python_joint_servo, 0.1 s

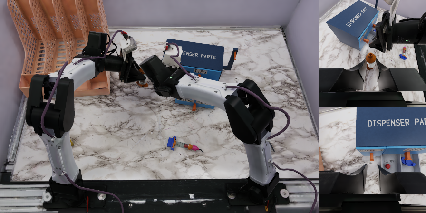R joints 46 118 87 -20 44 41, 416 -16 90, 81 -16 -57, -20 -98 -1, 33. L joints -11 112 77 -9 66 29, 413 84 129, 13 -94 -30, -96 -20 21, 28. Camera -178 32 917, 50 -1 -87, -2 -100 1
right.servo_j([0.799, 2.065, 1.525, -0.348, 0.768, 0.715])
right.gripper.move(0.033)
left.servo_j([-0.197, 1.962, 1.346, -0.157, 1.144, 0.500])
left.gripper.move(0.028)

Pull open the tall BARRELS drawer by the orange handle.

right.servo_j([0.772, 2.098, 1.553, -0.333, 0.746, 0.686])
left.gripper.move(0.000)
